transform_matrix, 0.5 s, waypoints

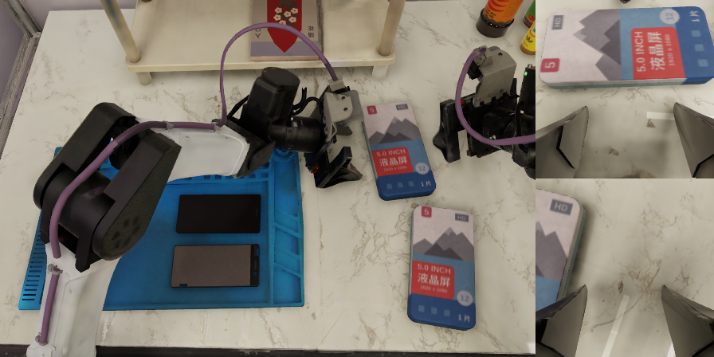R 432 -277 29, 71 30 -64, 39 -92 0, 76. L 394 -94 21, 11 -92 -37, -99 -13 2, 85. Camera 1 1 701, 45 6 -89, 3 -100 -5
right matrix: 0.586 0.387 0.712 0.432 0.248 -0.922 0.297 -0.277 0.772 0.002 -0.636 0.029; gripper: 0.076
left matrix: 0.064 -0.991 0.114 0.394 -0.363 -0.129 -0.923 -0.094 0.930 0.018 -0.368 0.021; gripper: 0.085

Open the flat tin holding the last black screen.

right gripper: 0.077
left matrix: 0.048 -0.992 0.116 0.395 -0.351 -0.125 -0.928 -0.094 0.935 0.004 -0.354 0.026; gripper: 0.086
